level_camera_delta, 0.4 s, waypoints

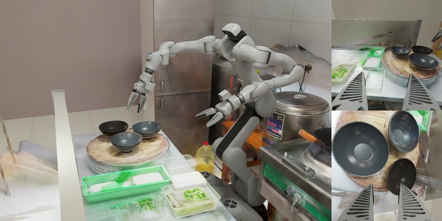R -198 640 1780, -39 89 -23, -76 -45 -47, 69. L 205 638 1581, -86 39 -34, -36 1 93, 119. Camera 880, 0 34 94, 100 0 0

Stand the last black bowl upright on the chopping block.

R502488500499501500502
